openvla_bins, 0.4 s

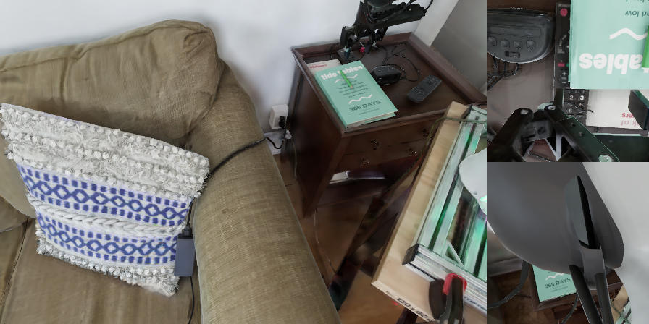R 368 -354 861, 6 52 85, -97 25 -8, 68. Camera 593, 0 -57 -82

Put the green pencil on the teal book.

141 134 161 125 124 131 198
